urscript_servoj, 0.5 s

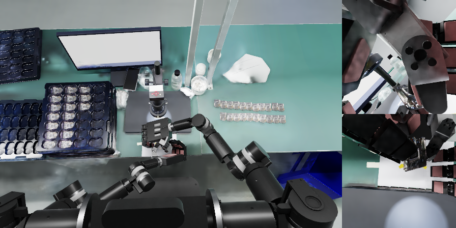R joints 143 -99 -136 -22 99 62 -94, 384 -20 73, -79 30 -54, 61 45 -65, 74, tips -30 89 165, -12 167 191, -17 191 168, -15 210 139. L joints 61 108 148 50 146 32 141, 429 -60 68, 64 20 -74, -37 93 -7, 0, tips -14 -101 156, -23 -89 112, -29 -107 89, -29 -126 65. Camera 60 -48 1466, 34 -2 -94, -4 -100 1
servoj([2.4897, -1.7240, -2.3781, -0.3892, 1.7339, 1.0761, -1.6358]) # right
rq_move(93) # right
set_thumb([-0.030, 0.089, 0.165]) # right
set_index([-0.012, 0.167, 0.191]) # right
set_middle([-0.017, 0.191, 0.168]) # right
set_ring([-0.015, 0.210, 0.139]) # right
servoj([1.0724, 1.8837, 2.5781, 0.8678, 2.5429, 0.5657, 2.4568]) # left
rq_move(255) # left
set_thumb([-0.014, -0.101, 0.156]) # left
set_index([-0.023, -0.089, 0.112]) # left
set_middle([-0.029, -0.107, 0.089]) # left
set_ring([-0.029, -0.126, 0.065]) # left

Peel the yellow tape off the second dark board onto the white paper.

servoj([2.4934, -1.7363, -2.3828, -0.4157, 1.7164, 1.0634, -1.5970]) # right
set_index([-0.011, 0.167, 0.192]) # right
set_ring([-0.014, 0.211, 0.139]) # right
set_thumb([-0.015, -0.100, 0.156]) # left
set_index([-0.022, -0.089, 0.112]) # left
set_middle([-0.029, -0.106, 0.088]) # left
